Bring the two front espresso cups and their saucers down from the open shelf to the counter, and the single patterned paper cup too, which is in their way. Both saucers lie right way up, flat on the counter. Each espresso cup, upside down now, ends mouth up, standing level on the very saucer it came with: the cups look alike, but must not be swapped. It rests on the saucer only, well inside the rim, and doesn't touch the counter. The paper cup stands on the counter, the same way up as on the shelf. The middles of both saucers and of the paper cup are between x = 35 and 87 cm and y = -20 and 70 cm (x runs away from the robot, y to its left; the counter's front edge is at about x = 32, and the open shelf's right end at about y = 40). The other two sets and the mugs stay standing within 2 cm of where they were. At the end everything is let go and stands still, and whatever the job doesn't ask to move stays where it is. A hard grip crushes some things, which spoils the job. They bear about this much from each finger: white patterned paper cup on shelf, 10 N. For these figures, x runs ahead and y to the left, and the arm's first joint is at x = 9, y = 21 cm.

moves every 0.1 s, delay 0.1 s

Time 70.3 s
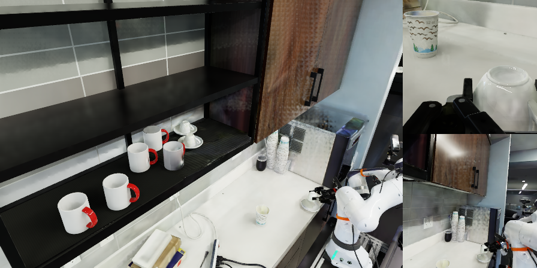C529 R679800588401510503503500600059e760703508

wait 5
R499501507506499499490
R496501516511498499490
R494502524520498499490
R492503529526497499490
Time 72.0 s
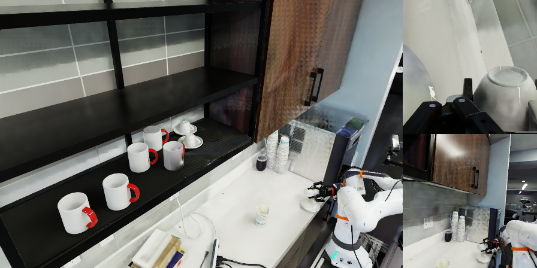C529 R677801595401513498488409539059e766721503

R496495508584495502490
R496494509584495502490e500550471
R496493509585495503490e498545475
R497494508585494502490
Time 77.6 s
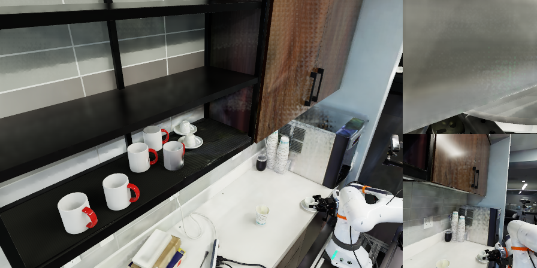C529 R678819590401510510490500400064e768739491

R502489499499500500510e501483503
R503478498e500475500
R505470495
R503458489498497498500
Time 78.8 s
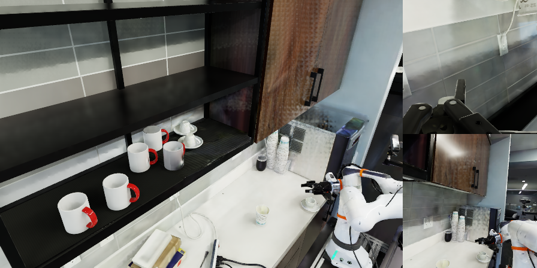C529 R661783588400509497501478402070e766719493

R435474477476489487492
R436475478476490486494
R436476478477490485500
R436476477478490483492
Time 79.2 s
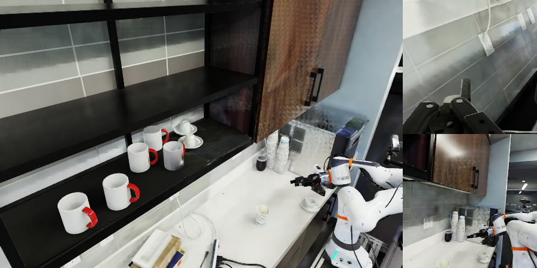C529 R641770583402512484510457410062e763709504

R437476477478491483492
R439475475479492482494e466452534
R440475473480493481500
R443474470481495480491
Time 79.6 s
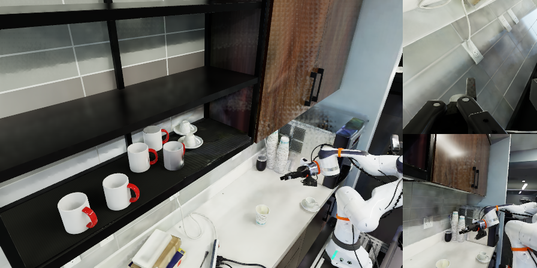C529 R622756578406518471512438423054e756699514

R444474468482496480491
R447474464483497479494
R448474462484498479500
R451474460485500478492
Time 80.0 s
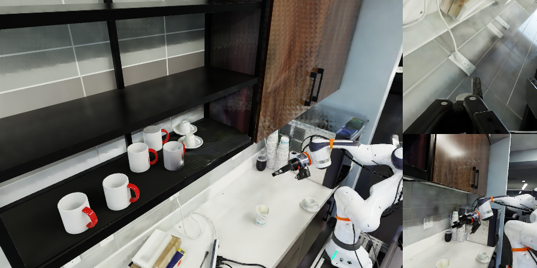C529 R607743570410523463508425434044e749690518

R453474459485502478492
R455475456486503478494
R458475455487504478500
R461475454488505478492
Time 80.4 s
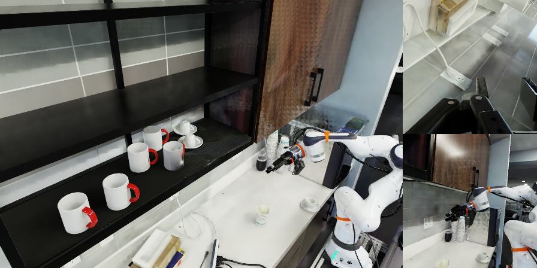C529 R591726557415532458494415448036e741678516

R463474455489507478492
R463472457489508479494
R462470458490508479500
R462468460491509480492
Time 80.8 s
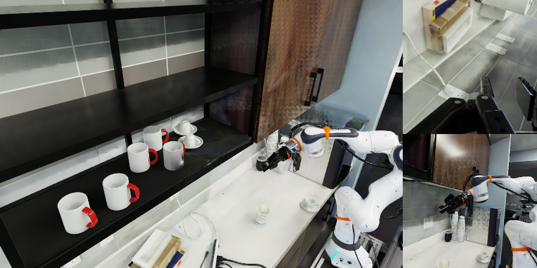C529 R581712541420542458477412458028e735671509

R461467462492510481492
R461464464495511483495
R461463466498511484500
R462460469501512485500
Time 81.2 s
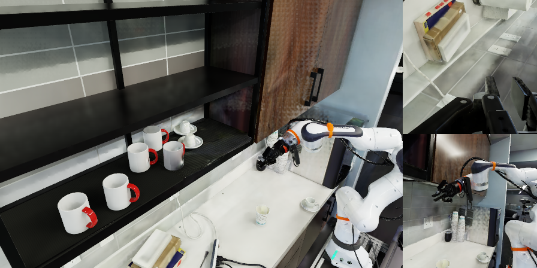C529 R572696528422550461462414467020e729665502

R463459473504513486500
R464456476507514486500
R465454479509514487500
R464453482511514487500
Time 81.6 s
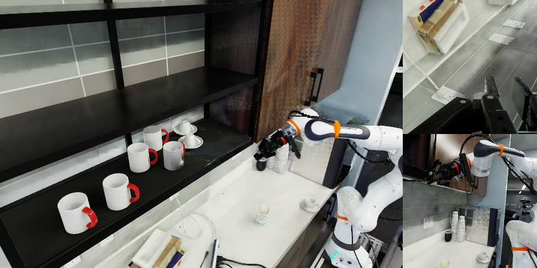C529 R563677517423558473451419468020e723661493

R463452484511514487500
R455454490510516489500
R446456496508518490500
R440470505504517494500
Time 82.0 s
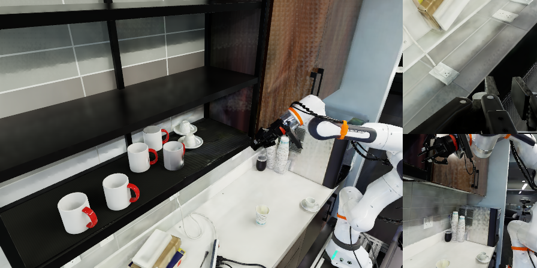C529 R556657510424565492441426467020e714658486

R437482512501516496500
R436491517499515498500
R449499516499511499500
R448503517498510502500
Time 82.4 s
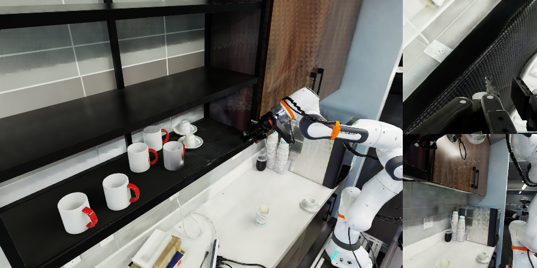C529 R543648510424565506436428474020e700654484

R449506518497510504500
R449508518497511505500
R458510514497508503500
R462512512497506503500
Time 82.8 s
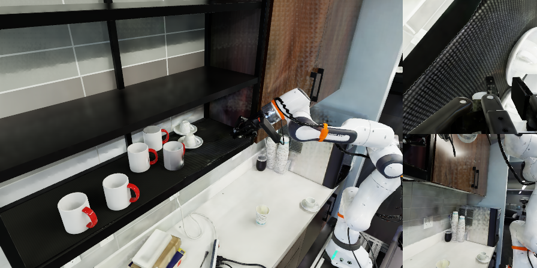C529 R532646514422561512438424482020e692653485

R466512512498506503500
R468512512498506503500
R470514510498505502500
R472514508498504502500
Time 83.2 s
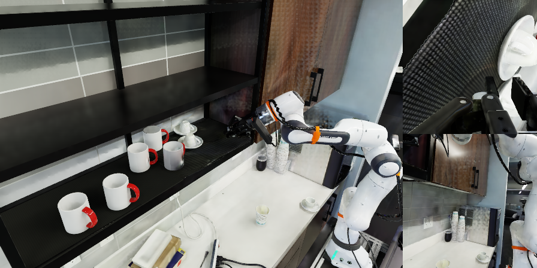C529 R526645517420557515441420487020e687652486

R474514508499503501500
R476514507499503501500
R477514507499503501500
R477514507498503501500
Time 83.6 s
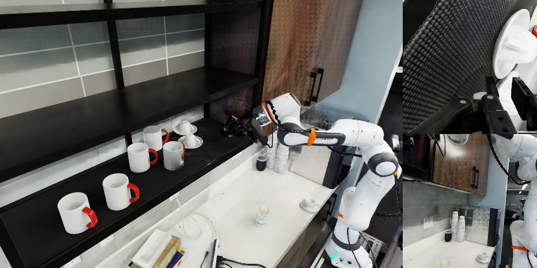C529 R522646518418555517443419489020e684652487

R478514506
R481514505
R483514504
R485514504
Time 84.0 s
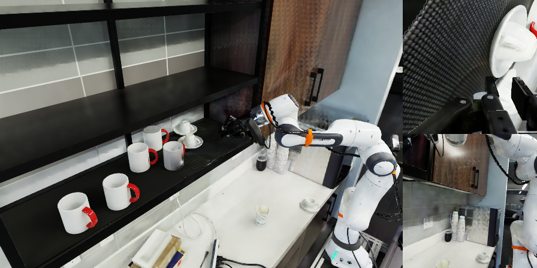C529 R520646519418554518444418491020e683652488

R485514503
R486514503
R487513503
R491508502
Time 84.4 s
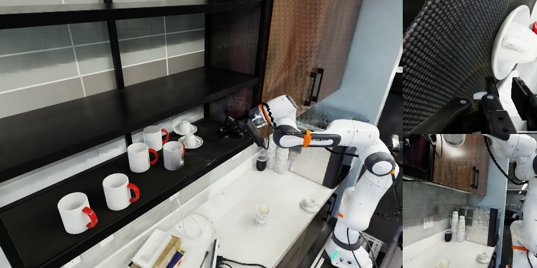C529 R518648519418554518444418491020e681653488

R495503501
hold
R502498499
R503499499
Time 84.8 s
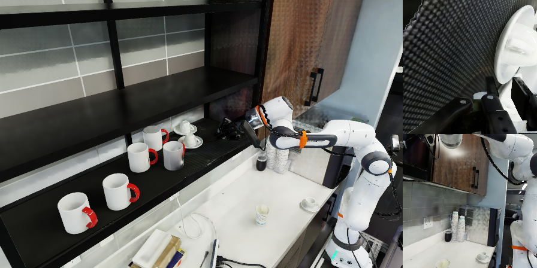C529 R515649520418555518443418492020e679653489

R503500499
R503501500
R503501500
R503501500
R503501500
R503501500
R503501500
R503502500
R503502500
R502503500
R502503500
R502503500
R502502500
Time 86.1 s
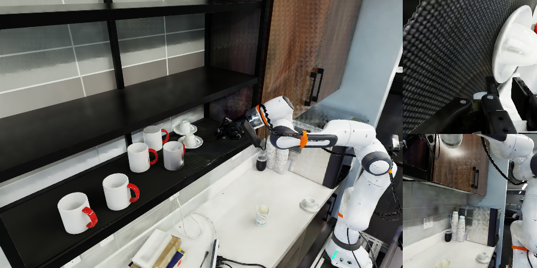C529 R516649520418554518443418491020e679653489

hold
hold
hold
hold
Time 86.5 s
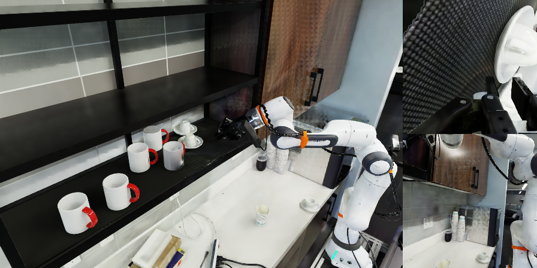C529 R516649520418555518443418491020e679653489

hold
R495503502
R490505503
R480510505500498500500
R471514507500497500500
R464516508501496501500
R459513508501495502500
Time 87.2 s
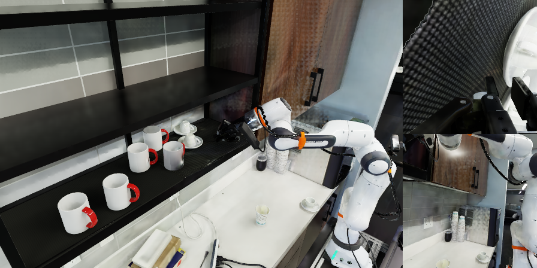C529 R514653521420557518441419492020e678653490

R459507507502495503500
R462502505502496503500
R464498504502496503500
R465497502502496503500
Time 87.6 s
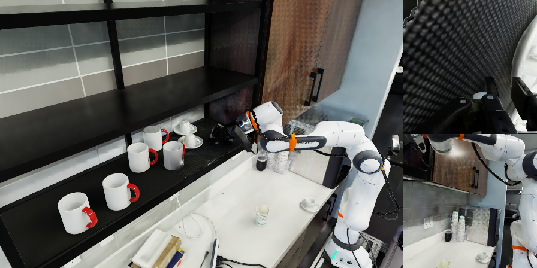C529 R507658523419557517442419492020e671654492

R467498501502497502500
R468499500502497502500
R473499499501497502500
R478499499501497502500
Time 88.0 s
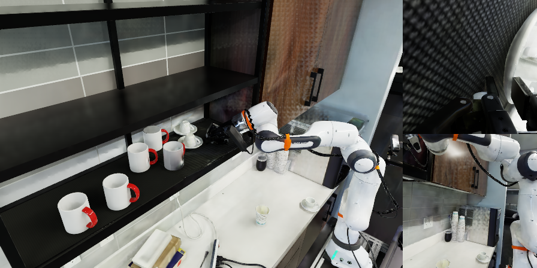C529 R502658524419556516442419491020e667655494

R482499498
R484499497
R485499497
R486499497
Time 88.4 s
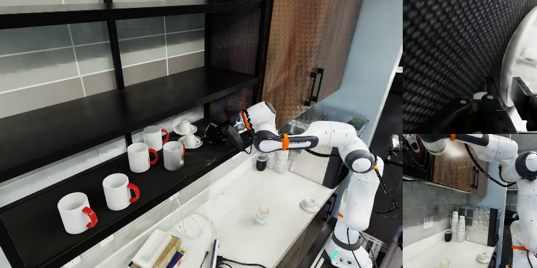C529 R500658525418556516443419491020e665655495

R488499498501498501480
R491499500501499501480
R495499501501499501483
R498497501501500501493
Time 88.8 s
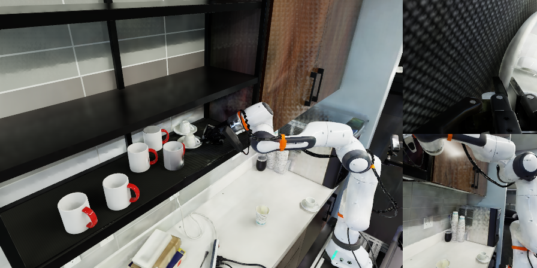C529 R497659524418555515443418489007e662656496

R501497501501500500495
R502497500500500500495
R502498500500500500495
R502498500
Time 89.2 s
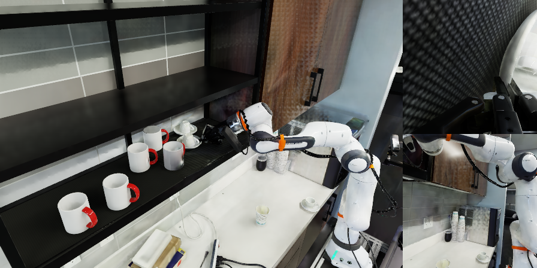C529 R496658524418555515444418488005e661656496

R502498500
R502498500
R502498500
R502492500499500501495
R502487500499500503495
R502482499499500504495
R502478498498500505495
R502482497498500504495
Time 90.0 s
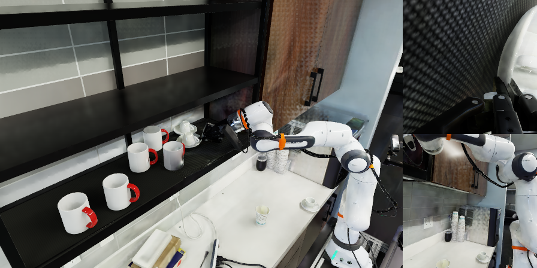C529 R496656525417553515445417488005e661656496

R501487497498500503495
R501492497498500502495
R501495497
R501497497
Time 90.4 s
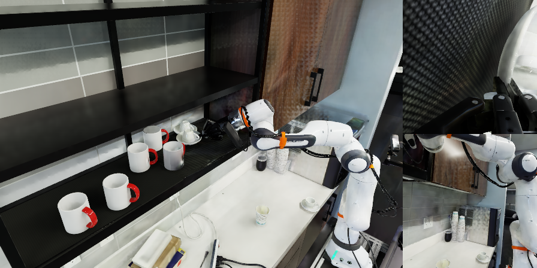C529 R496652525416552515447416488005e661656496

R501497497
R501497498
R501497498
R502498499
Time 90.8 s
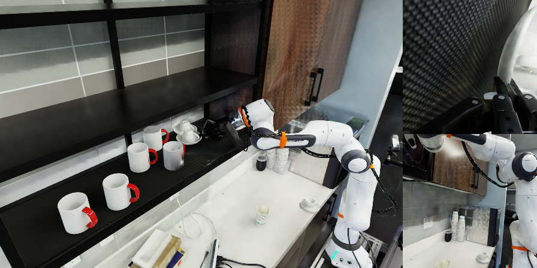C529 R496652524415551515447416489005e662656496

hold
hold
hold
hold
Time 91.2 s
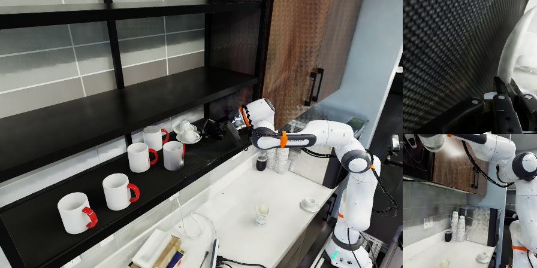C529 R497651524415551514447416489005e662656496

hold
R500502500
R500502500
R500502500
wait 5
R511499498500499500495
R521499495500498500495
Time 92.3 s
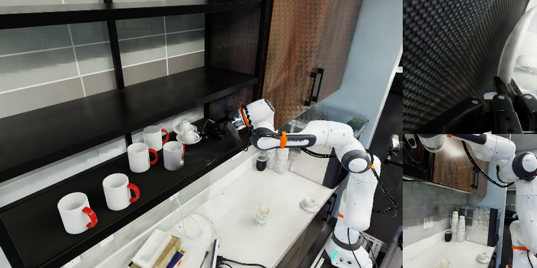C529 R497652524415551514448415490005e663656496

R535498492500496500495
R545498489501495500495
R552498488502494500495
R555500487503494499495
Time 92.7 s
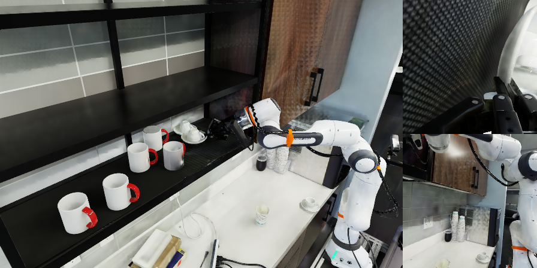C529 R504650522414550511449415490005e670654493

R556502486503493499495
R556503485503493499495
R544504487503494499495
R543504487502494499495
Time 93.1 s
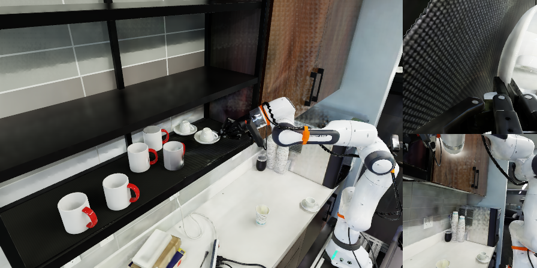C529 R519649519413549507450414488005e684652489

R544504486502493498495
R547503485502493498495
R540503486503493498495
R542502484503493498495
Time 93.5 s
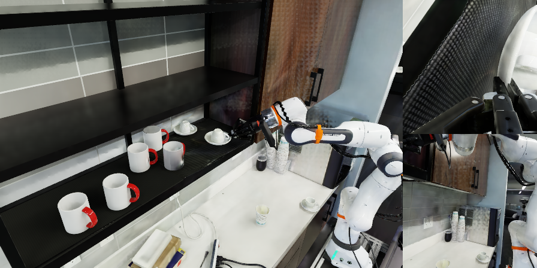C529 R531648517413549504451414486005e696653487

R544502483502492498495
R548502482502492498495
R540501484502493498495e534510490
R542501484503493498495e535512489
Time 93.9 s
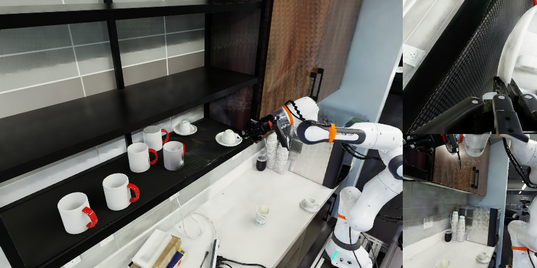C529 R541648515413549501452414484005e706655486

R543502484503492498495
R547502485503492498495
R539502488503493498495
R540507489503494499495
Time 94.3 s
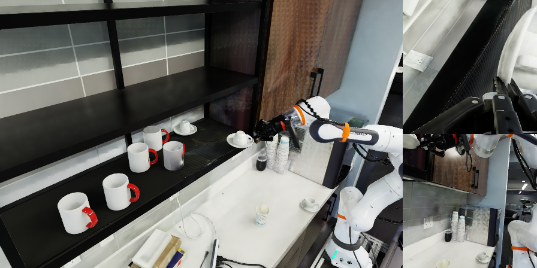C529 R555648511413549496452414482005e718659483

R541513491503494499495
R544518492503494498495
R536515493502495498495
R533520497502496499495
